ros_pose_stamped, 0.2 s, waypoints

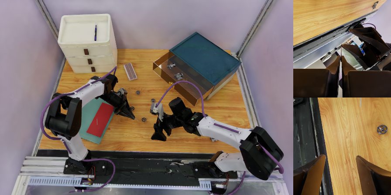R 153 -18 92, -2 83 -55, 94 -17 -29, 61. L 221 88 119, -23 -73 -64, 43 -67 61, 0. Camera -164 1 957, 51 2 -86, 3 -100 -1
right_pose: {position: {x: 0.1533, y: -0.0184, z: 0.0921}, orientation: {x: -0.719, y: -0.510, z: -0.265, w: 0.392}}
right_gripper: {position: 0.0609}
left_pose: {position: {x: 0.2211, y: 0.0877, z: 0.1188}, orientation: {x: 0.891, y: 0.156, z: -0.198, w: 0.378}}
left_gripper: {position: 0.0004}

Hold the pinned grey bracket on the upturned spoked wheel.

right_pose: {position: {x: 0.1111, y: -0.0633, z: 0.0730}, orientation: {x: -0.729, y: -0.582, z: -0.184, w: 0.310}}
right_gripper: {position: 0.0617}
left_pose: {position: {x: 0.2115, y: 0.1120, z: 0.1192}, orientation: {x: 0.915, y: 0.253, z: -0.134, w: 0.286}}
left_gripper: {position: 0.0007}
